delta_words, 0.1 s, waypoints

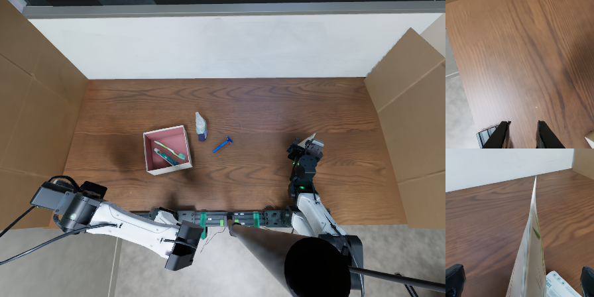R 357 749 279, 41 27 87, 90 0 -43, 74. L -440 641 49, -53 83 19, 33 0 95, 19. Camera 907, 0 95 32, 100 0 0

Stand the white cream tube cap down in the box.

R right 2 up 2 tipaway 1 cw 1 close 1 L right 0 tipaway 0 open 1
